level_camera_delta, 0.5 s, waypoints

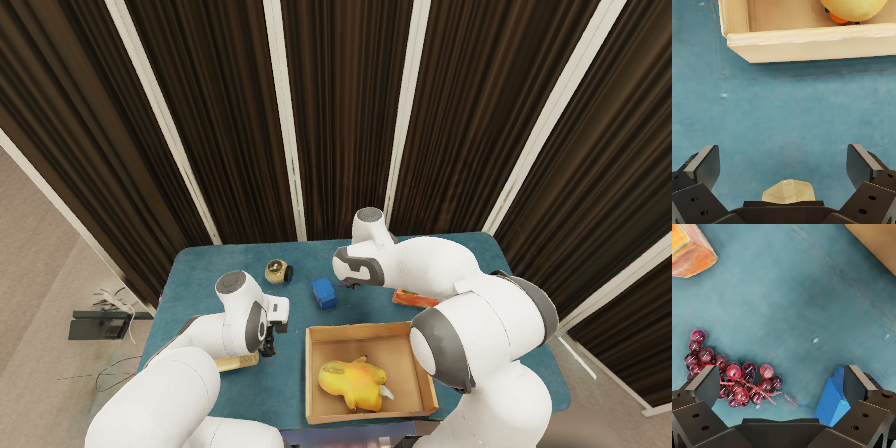R 83 952 580, 0 100 0, -72 0 -70, 85. L -191 937 373, 15 99 1, 0 1 -100, 85. Camera 1107, -1 75 66, 100 1 0

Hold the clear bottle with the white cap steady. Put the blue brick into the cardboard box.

R364532514500538500499 L349517472500485492501
